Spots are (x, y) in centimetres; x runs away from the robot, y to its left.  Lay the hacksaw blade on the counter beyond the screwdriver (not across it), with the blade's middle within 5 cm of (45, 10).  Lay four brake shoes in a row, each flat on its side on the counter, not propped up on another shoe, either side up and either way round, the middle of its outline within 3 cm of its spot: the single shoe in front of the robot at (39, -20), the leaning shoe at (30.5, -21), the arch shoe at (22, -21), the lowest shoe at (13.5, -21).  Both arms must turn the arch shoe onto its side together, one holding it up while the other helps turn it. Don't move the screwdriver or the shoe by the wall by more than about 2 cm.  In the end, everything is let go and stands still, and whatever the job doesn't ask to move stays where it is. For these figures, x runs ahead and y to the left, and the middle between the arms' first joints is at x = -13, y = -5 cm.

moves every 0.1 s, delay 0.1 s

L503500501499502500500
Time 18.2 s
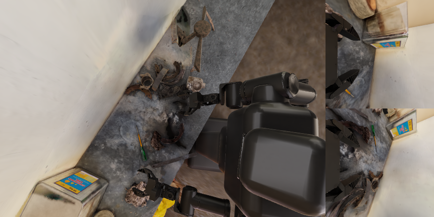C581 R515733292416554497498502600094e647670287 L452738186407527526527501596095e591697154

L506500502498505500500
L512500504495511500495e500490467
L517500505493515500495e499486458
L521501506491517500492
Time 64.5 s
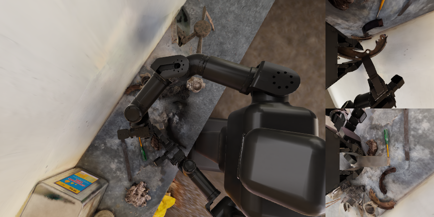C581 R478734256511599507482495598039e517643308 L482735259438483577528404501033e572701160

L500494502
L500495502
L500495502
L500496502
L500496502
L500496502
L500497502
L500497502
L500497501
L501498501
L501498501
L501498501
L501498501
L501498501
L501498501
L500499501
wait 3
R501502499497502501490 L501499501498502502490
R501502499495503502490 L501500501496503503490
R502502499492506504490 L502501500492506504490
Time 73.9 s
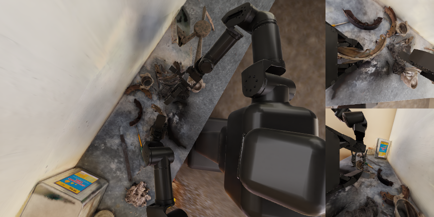C581 R501730295433537436506589545065e589640359 L497755267514588546595500469033e509668165

R504507536513494498500 L510515511500511500490
R505512534512494497500 L507515508499508500490
R505515535512494497500 L505515506499506500490
R504515535513493497500 L503515503500503500490
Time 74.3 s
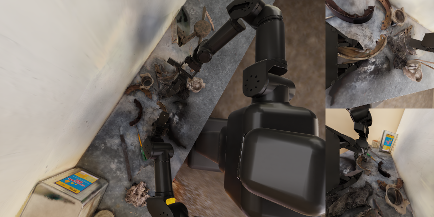C581 R504735309442551437504580560065e590634360 L500761271520588543590501457033e510669170

R505515534513493497500 L502516501
R503513533512494498500 L501515500
R504514532512494497500 L501514500
R504512529513494497500 L501512501
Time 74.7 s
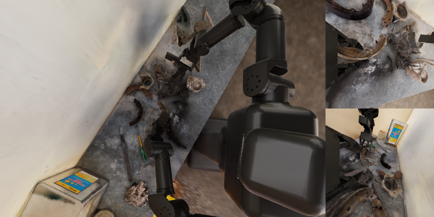C581 R507741321451565441501567574065e589634360 L500766271520588543590501457033e511671173

R502511526512494498500 L502511500
R503510523512493498500 L502509501e507509503
R502509522512494497500 L501509501e507509503
R501507518512494497500 L502506502500500499520
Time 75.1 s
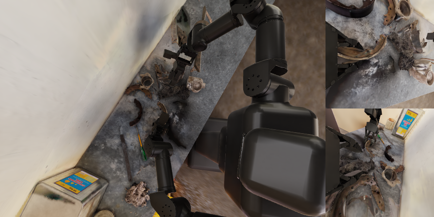C581 R509746331460577450496553584065e588634360 L500770270520588543590501457033e513673174

R501507517512493498500 L502503502500500499520
R501506515511493498500 L501501502500500499518
R501506514511493497500 L501502499500499499508
R500505513512493497500
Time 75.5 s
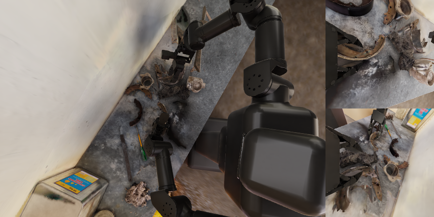C581 R511749337469586460488538592065e587634360 L500771271520588543590501456051e513674175

R500504511511494498500 L501501500
R499501505506496499500 L501502499
R500502504506496499500 L500502499
R500503506508495498500
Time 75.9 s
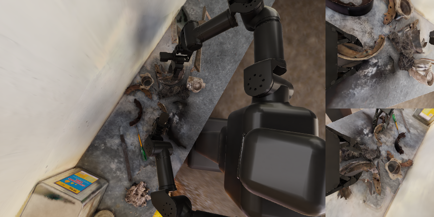C581 R511751342474592469483527595065e586635360 L500771271520588543590500457051e513674175

R500502504507496498500
R499501504507496499500
R501502506509494498500
R500501503506496499500
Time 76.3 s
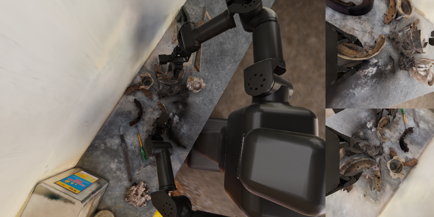C581 R512752344480596479476516596065e584636359 L500771271520588543590500457051e514674175

R498500501503498500500 Le504504499
R499501502504498499500 Le504505499
R499500501503498499500
R498499499
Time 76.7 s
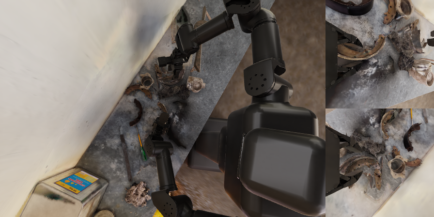C581 R512752345481597483474512596065e584637359 L501771271521588543590500457051e514675175

hold
hold
hold
hold
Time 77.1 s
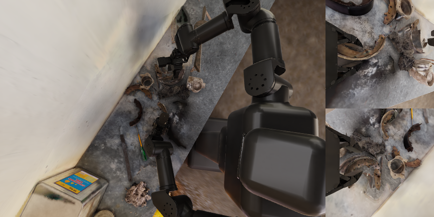C581 R512752345481597483474512596065e583637359 L500771271520588543590500457051e514675174

hold
R502501501500497501500 L499495497
R504501502501495501500 L498491495
R510503504502490502500 L495480491
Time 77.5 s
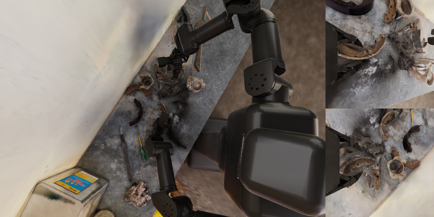C581 R511752345480597483470510595065e584636359 L500770270520588543590500457051e514674172

R513504505503485502500 L494471488
R517505506503483502500 L492469485
R516505505503483503500 L493470483
R514509504502487501500 L495474478
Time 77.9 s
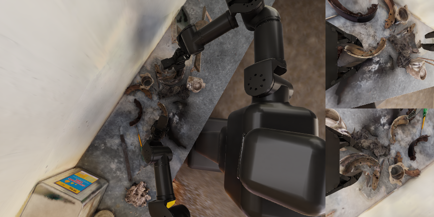C581 R515753348479596483447504585065e586634360 L498759263521588543590500457051e511670163

R510512501501491500500 L496477475
R504514500501496500500 L498481472
R502516498 L498482472
R499515498 L498483473
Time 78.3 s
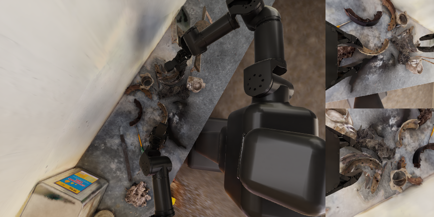C581 R517758347481596482441503580065e586636359 L497751252521588543590500457051e510665151

R500514499 L498483474e506492473
R500513499 L498484475e507493474
R500512499 L498485477
R500511499 L499487479
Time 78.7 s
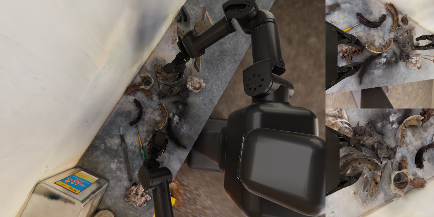C581 R516763346481596482441503580065e585640359 L496745241521588543590500457051e512661141

R501510500 L498487481
R502508500500500500460 L499488482
R501505500500500500460 L499489484
R502503500500500500460 L499490486
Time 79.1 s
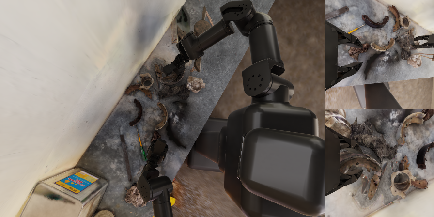C581 R515765346480596482441502580041e584642358 L495740233520588543590500457051e515657133

R502502500500500500460 L499490487
R503502500500500499460 L499491488
R503502500500500499460 L499492489
R502502500500500499460 L499493490
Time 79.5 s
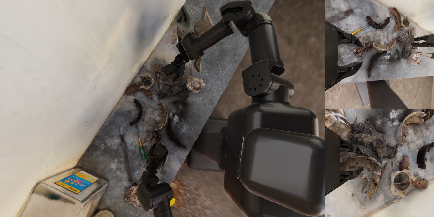C581 R515765346480596483441502580040e584642358 L495737227520588543590500457051e517655129

R502502500 L499493491
R502496500 L500493492
R502491500 L500494492
R501480500 L499495493
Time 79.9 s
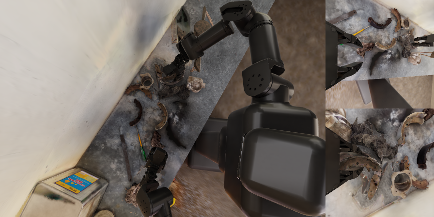C581 R517765346482597482441503580040e584641359 L495735224520588543590500457051e518653125

R498472501 L499495494
R495479501 L500496497
R496482500 L500498499
R498481500
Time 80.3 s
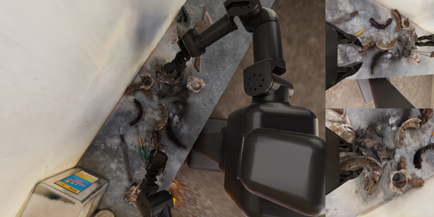C581 R517757346482597482441504580040e586636360 L494734222520588543590500457051e519652124

R496479502 L500498500
R495483501
R496487501 L500499500
R497488501
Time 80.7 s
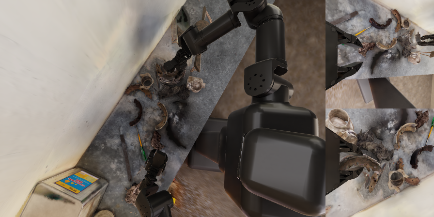C581 R517751346482597482441504580040e588632360 L494734222520588543590500457051e519652124

R497489501
R497489501
R496489501
R496490501
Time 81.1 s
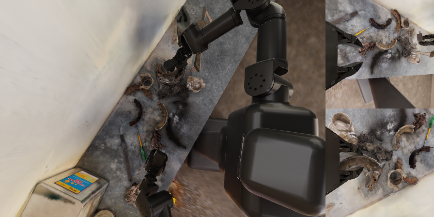C581 R517748346482597482441504580040e589630360 L494734222520588543590500457051e519651124

R497493501
R497495501
R497497501
R497497501
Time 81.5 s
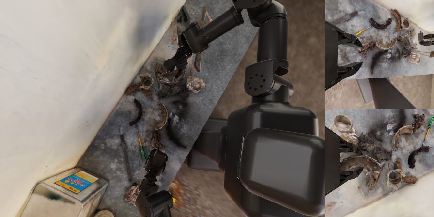C581 R517747346482597482441503580040e589629360 L494734222520588543590500457051e519651124

R497497501
R497497501
R498498501
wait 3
R497499496
R495499492501499500490
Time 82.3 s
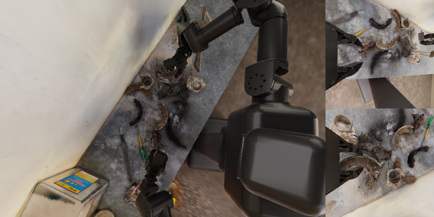C581 R516746346481597483441503581040e588630360 L494734222520588543590500457051e519651124

R490500481502496500490
R487500473502494500490
R483500468501494500490
R483500469502494499490
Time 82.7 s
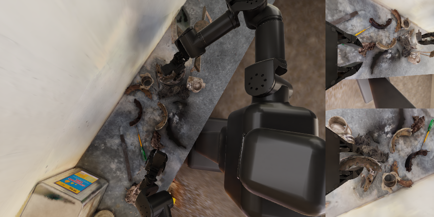C581 R512746337484597484436502577040e585634360 L494734222520588543590500457051e519651124

R482499467503493499490
R482498467502493500490
R482499467502493500490
R483500469503494499490
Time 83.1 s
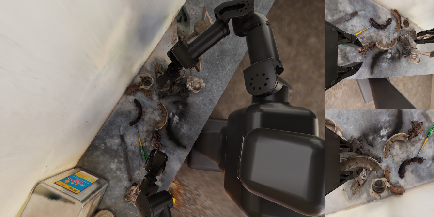C581 R505746325487598487429500570040e576643357 L494734222520588543590500457051e519651124

R483500467502493499490
R484500467502493499490
R485503468503494499490
R485506468502493499490e474522483
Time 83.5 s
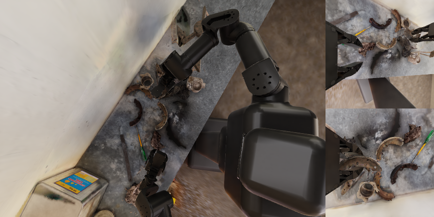C581 R498746312489599489423499564040e566651352 L494734222520588543590500457051e519651124

R485509470502493499490e474521481
R486512471503494499490
R486513470503494499490
R486513471503494499490
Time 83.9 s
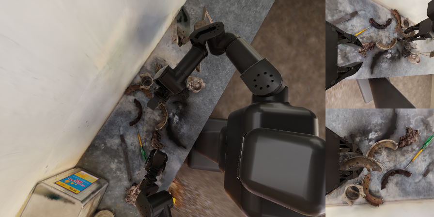C581 R492750299491599492417497556040e555658344 L494734222520588543590500457051e519651124

R486513473503494498490
R486513473503494498490
R486511475503494499490
R488511476503493499490
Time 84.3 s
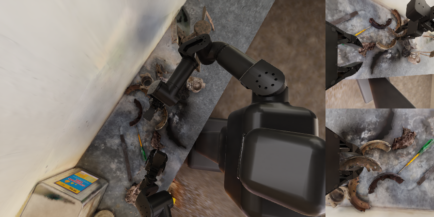C581 R486755288494600494413498548040e544662335 L494734222520588543590500457051e519651124

R488510478504493499490
R489510479504494499490
R490509482503494499490
R491509484503494499490e481494480
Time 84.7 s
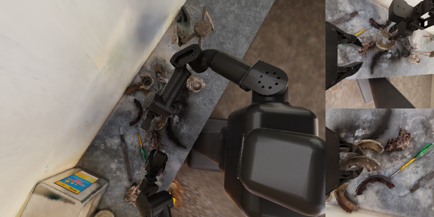C581 R482759279497600498408498540040e536663326 L494734222520588543590500457051e519651124

R492509489503495500490e485495483
R493510492502496500490
R497513498
R499515499
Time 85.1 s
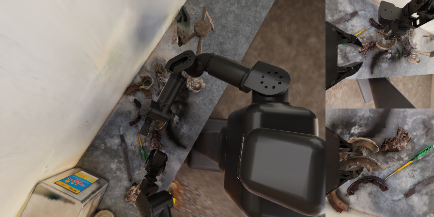C581 R479763275497600500406497535040e531663320 L494734222520588543590500457051e519651124

R500515501
R502514500
R502509501
R501508500
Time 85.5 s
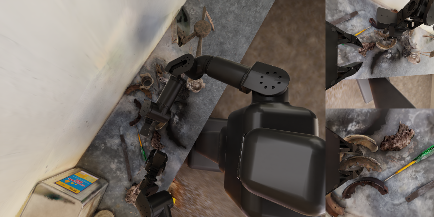C581 R479767275497600500406498535040e531664319 L494734222520588543590500457051e519651124

R500509500
R501508500
R501508501
R500509500
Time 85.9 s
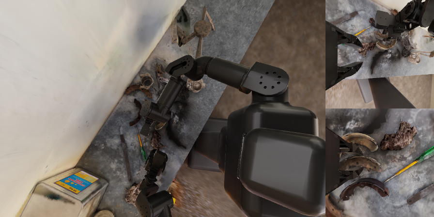C581 R479770275497600500406497535040e531665318 L494734222520588543590500457051e519651124

R501507500
R502505500501499500520
R501504500501499500520
R501503499501500500518
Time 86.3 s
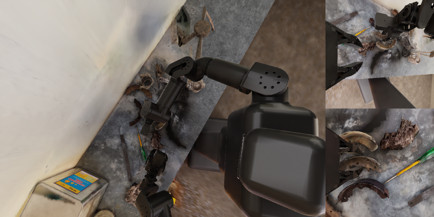C581 R479771275497600500406497535050e532666317 L494734222520588543590500457051e519651124

R501502500501500500509
R502502500
R502502501
R502502501
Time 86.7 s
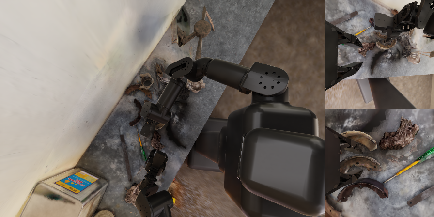C581 R479772275497600501406497535059e531666316 L494734222520588543590500457051e519651124

R501502500
R501502500
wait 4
R500494500
R501488500
R500476500
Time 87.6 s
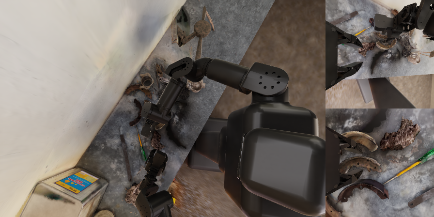C581 R480770275497600502406497535059e531665318 L494734222520588543590500457051e519651124

R500466500
R502468507498502500500
R506475513498503499500
R511485524498505498500
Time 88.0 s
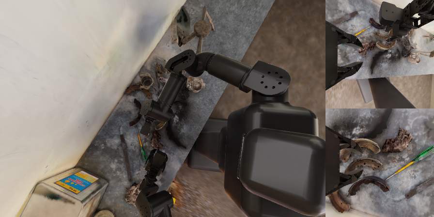C581 R482759279498600501407498537059e533661324 L494734222520588543590500457051e519651124

R513490526497506499500
R515494530498508498500
R518495529498507497500
R516494530498507498500
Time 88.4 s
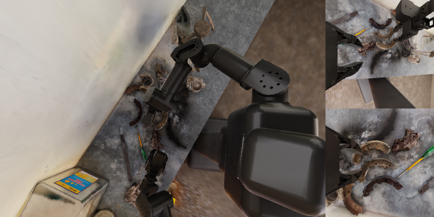C581 R488756291501600498411502546059e540658334 L494734222520588543590500457051e519651124

R516495530497507498500
R516496529497507498500
R517496530498507498500
R516497529498507498505
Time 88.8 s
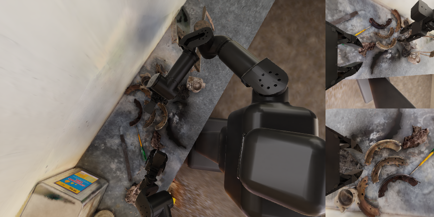C581 R495755304504600495417506555059e549655343 L494734222520588543590500457051e519651124

R516499530497507498505
R516499530497507498505
R517499530498508498500
R516499528498508498500
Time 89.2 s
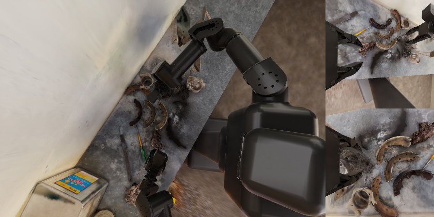C581 R502755316506599491423510563063e558651349 L494734222520588543590500457051e519651124

R515499528498507498500
R513499526498507498500
R512500525498507498500
R511500522498507498500
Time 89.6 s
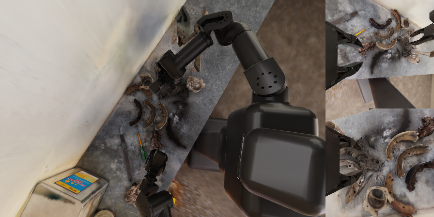C581 R508755327508599488430514570064e564648353 L494734222520588543590500457051e519651124

R510499520498508497500
R509500517498508498500
R507501517498508498500
R507503515498507498500
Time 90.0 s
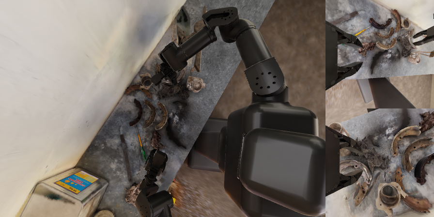C581 R512755334510598484439519577064e568646355 L494734222520588543590500457051e519651124

R505504513498507498500
R506505511498508498500
R505505510498507498500
R502503507499504499500
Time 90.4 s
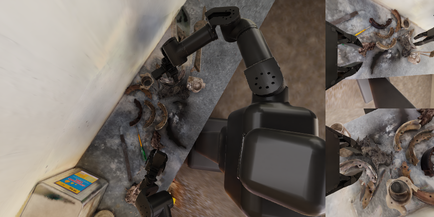C581 R515758339511597480447523582064e569646355 L494734222520588543590500457051e519651124

R501502505498504499500
R501503504498505499500
R502503505499505499500
R502503504498505499500
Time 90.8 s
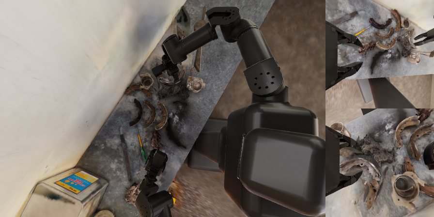C581 R516759341512597478453525585064e570647355 L494734222520588543590500457051e519651124

R501502505498506499500
R501501504499504499500
R499501502499502499500
R500501501499502499500
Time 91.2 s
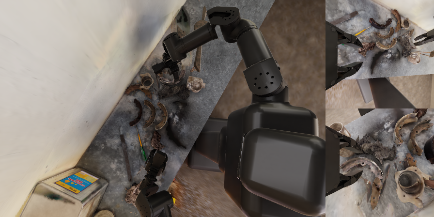C581 R517760342512596475458528587064e570647355 L494734222520588543590500457051e519651124

hold
hold
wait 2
R500502498500502501500
R500505497500504501500
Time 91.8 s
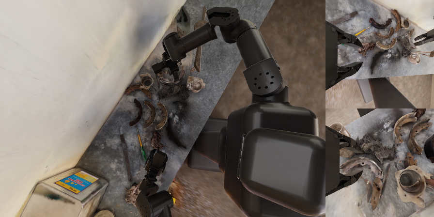C581 R517760342511596475460527587064e569648355 L494734222520588543590500457051e519651124

R502509497500504500500
R501512496500504500500
R501513495
R501512496
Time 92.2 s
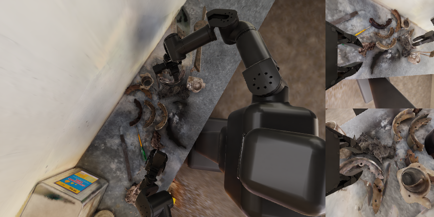C581 R518765341510596475465527589064e569650354 L494734222520588543590500457051e519651124

R500510496
R501510496
R501509497
R502509498
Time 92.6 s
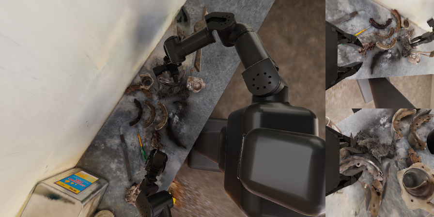C581 R517768340510596474465527589064e568652353 L494734222520588543590500457051e519651124

R501506498500501500460
R501505499500500500460
R500502499499500500460
R500501498499500500461
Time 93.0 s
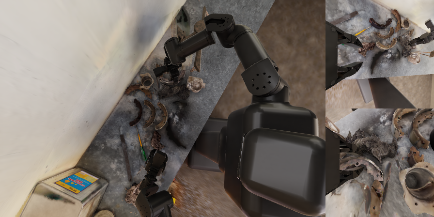C581 R518770340510596474465527590040e568653353 L494734222520588543590500457051e519651124

R500501498500500500461
R500501498500500500461
R500501498
R500501498
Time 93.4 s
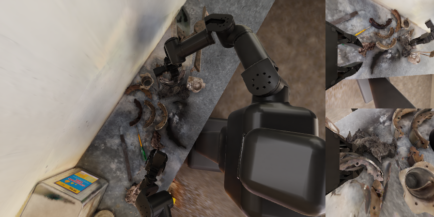C581 R518770340510596474465527590040e568652353 L494734222520588543590500457051e519651124

R500495498
R500490498
R500479499
R497471502
R495465501
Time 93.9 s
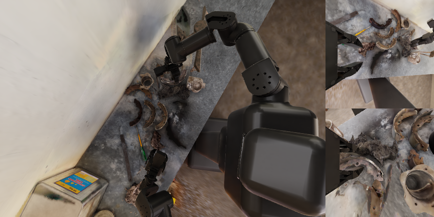C581 R519764339511596474466528590040e570649354 L494734222520588543590500457051e519651124

R496462500
R495468500
R495476500
R497487499
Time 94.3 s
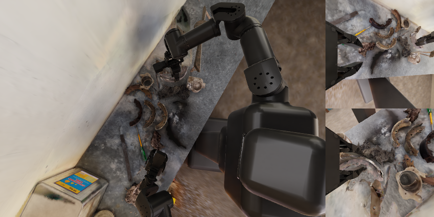C581 R519752339511596474466528590040e573644357 L494734222520588543590500457051e519651124

R497494500
R498497501
R498497501
R498498500
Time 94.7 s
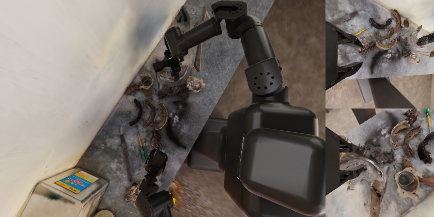C581 R518751339510596474465528590040e573643357 L494734222520588543590500457051e519651124

hold
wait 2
R500493500500498500490
R500486500500495500490
R501476498500491501490
